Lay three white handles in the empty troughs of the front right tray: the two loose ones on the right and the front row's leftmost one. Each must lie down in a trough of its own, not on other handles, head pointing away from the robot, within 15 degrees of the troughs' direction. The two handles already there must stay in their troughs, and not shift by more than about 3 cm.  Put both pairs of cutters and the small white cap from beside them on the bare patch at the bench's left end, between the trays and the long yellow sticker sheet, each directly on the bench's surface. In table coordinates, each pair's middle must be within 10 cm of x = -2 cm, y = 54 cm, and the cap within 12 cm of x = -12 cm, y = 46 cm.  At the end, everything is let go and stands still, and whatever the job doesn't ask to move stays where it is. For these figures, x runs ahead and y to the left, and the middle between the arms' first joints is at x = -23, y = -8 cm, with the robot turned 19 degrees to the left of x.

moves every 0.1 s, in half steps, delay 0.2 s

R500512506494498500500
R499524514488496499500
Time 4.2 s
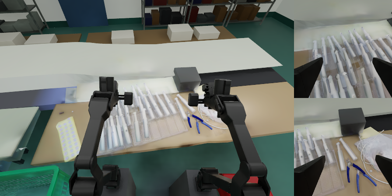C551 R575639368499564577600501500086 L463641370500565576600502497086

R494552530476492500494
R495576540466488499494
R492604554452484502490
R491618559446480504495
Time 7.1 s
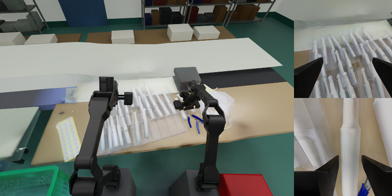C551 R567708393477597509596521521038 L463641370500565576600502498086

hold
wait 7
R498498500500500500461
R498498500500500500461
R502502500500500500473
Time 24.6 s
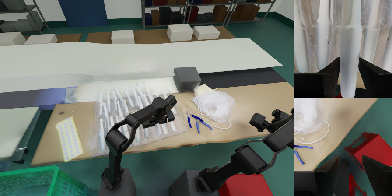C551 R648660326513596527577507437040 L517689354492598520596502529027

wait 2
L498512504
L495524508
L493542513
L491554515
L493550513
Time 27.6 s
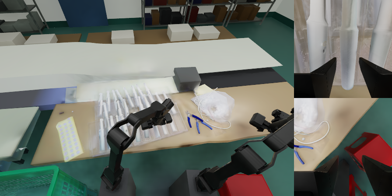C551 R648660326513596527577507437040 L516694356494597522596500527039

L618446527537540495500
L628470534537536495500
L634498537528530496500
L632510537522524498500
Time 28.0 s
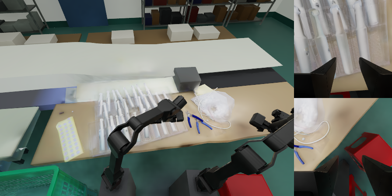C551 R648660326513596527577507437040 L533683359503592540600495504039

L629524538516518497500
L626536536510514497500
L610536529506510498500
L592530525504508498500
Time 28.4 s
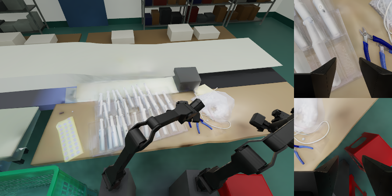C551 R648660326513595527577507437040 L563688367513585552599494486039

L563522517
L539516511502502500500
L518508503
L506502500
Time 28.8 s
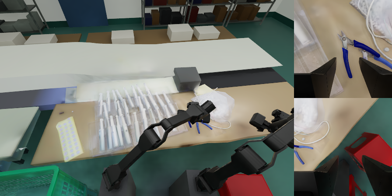C551 R648660326513595527577507437040 L576693371515584553598494482039

hold
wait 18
L500510504
L501518508
L499538514498498500492
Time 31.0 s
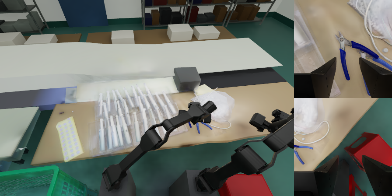C551 R648660326513595527577507437040 L577694371515583553598494482039

L499550518496498502492
L499546514496498502495
L499534510
L501526508
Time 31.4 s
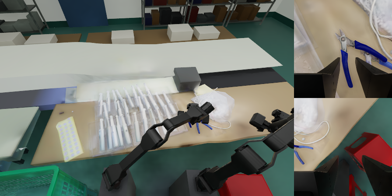C551 R648660326513595527577507437040 L577701374514584552598494484029

L502530506
L500530506498500502500
L502524502
L500512504
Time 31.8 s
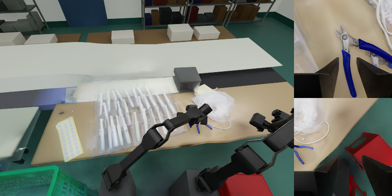C551 R648660326513595527577507437040 L577708375513585551599494484030

hold
hold
hold
hold
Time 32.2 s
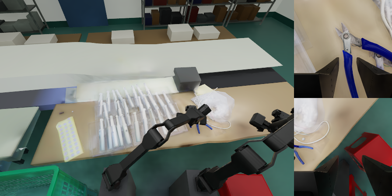C551 R648660326513595527577507437040 L577710376513585551599495484030

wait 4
L500498500500500502470
L500498500500500502470
L500498500500500500484
L500502500500500500488
L500498500500500500488
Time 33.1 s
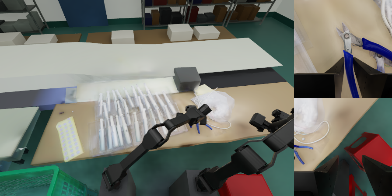C551 R648660326513595527577507437040 L577710376512585551599495484013

L500500500500500500488
L498488498
L492474497
L489442491502500496490
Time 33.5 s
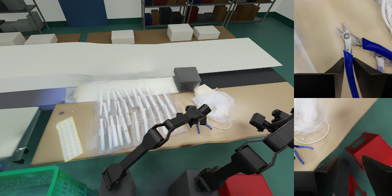C551 R648660326513595527577507437040 L576709376512585551599495484013

L485418487504502494490
L471392484504502494490
L461376483505502492490
L427394488502498494490
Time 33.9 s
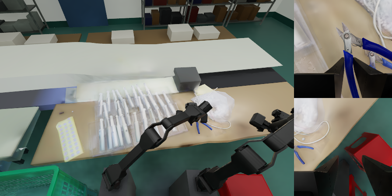C551 R648660326513595527577507437040 L573694374515584553598493483013

L400416496502494496490
L375458506500490500490
L367482509500488500490
L363500511500486502490
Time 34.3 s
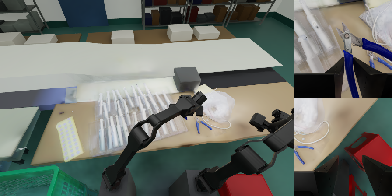C551 R648660326513595527577507437040 L555676373516582555599490487013

L365504513500484502490
L365504513498482502490
L363504513498480502490
L360502515498476502490
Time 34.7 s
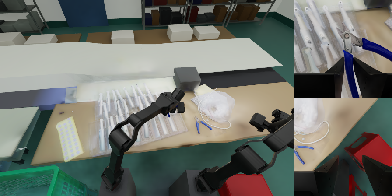C551 R648660326513595527577507437040 L527676376508583555600491498013

L362500515500476502490
L363502513498474502490
L363502513498474502490
L363502513498472500490
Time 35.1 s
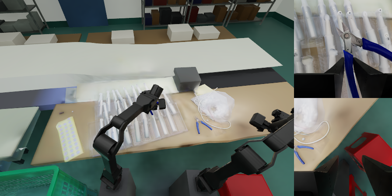C551 R648660326513595527577507437040 L499677379498584555599493515013

L361502513498470500490
L360500515500470500490
L360500515500470502490
L363500513500470502490
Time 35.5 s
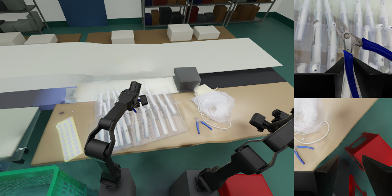C551 R648660326513595527577507437040 L471677382487585552593493535013

L363502513498470500490
L363500513498470500490
L361500513498470500490
L362502515500474500490
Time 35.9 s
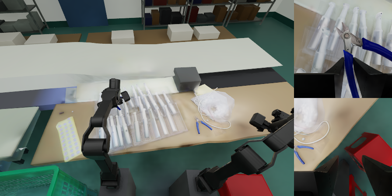C551 R648660326513595527577507437040 L443677385476585547584494555013

L362504515500474500490
L365514513500478500490
L362520515500478502490
L369536514500480500490
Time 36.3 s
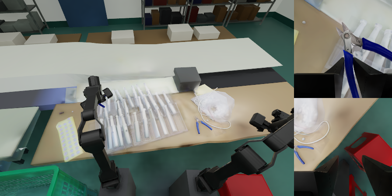C551 R648660326513595527577507437040 L415679387467585541572494569013

L372546514500482500490
L397554514500488500490
L415554513502492500490
L445540510
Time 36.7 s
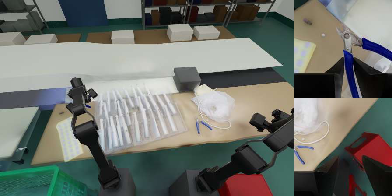C551 R648660326513595527577507437040 L390688390462585536563495578013

L467526505500496500490
L486508503
L498502504
hold
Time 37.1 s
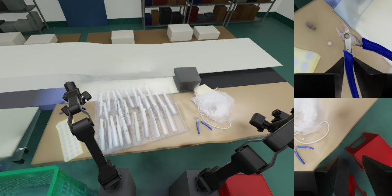C551 R648660326513595527577507437040 L383695391462586535561495579013

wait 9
L500512500
L500522500
L500540500
L502552500
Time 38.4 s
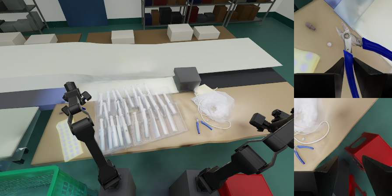C551 R648660326513595527577507437040 L383696391461585535561495579013

L502546500
L500532500
L500524500
L500524498
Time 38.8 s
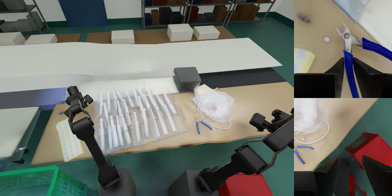C551 R648660326513595527577507437040 L383705391462585535561495579013

L502522498
L500520500
L500512500500500500515
L500506500500500500515
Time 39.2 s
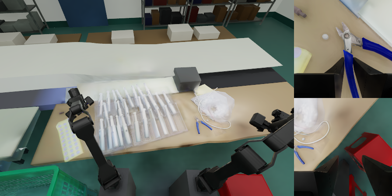C551 R648660326513595527577507437040 L383709391462585535561495579013

L500502498500500500514
hold
hold
hold
